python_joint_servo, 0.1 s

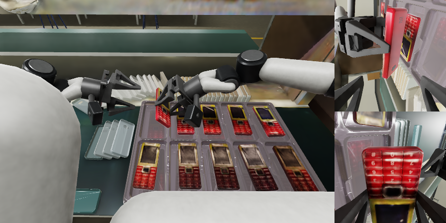R joints -57 45 -63 -109 -34 -38 -28, 416 70 153, -2 76 -65, -5 65 76, 55. L joints -43 75 -48 -103 -47 -62 17, 427 159 184, 12 -93 -34, -8 33 -94, 71. Torso joints 529. Base. Camera 63 61 500, 70 0 -72, 0 -100 0
right.servo_j([-0.996, 0.784, -1.103, -1.908, -0.602, -0.669, -0.483])
right.gripper.move(0.055)
left.servo_j([-0.743, 1.314, -0.830, -1.803, -0.822, -1.075, 0.303])
left.gripper.move(0.071)
torso.move(0.529)
base.move(0.000, 0.000, 0.000)

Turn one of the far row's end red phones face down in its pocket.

right.servo_j([-0.857, 0.867, -1.045, -1.949, -0.712, -0.697, -0.199])
right.gripper.move(0.045)
left.servo_j([-0.480, 1.199, -0.495, -1.840, -0.855, -1.167, 0.340])
left.gripper.move(0.073)
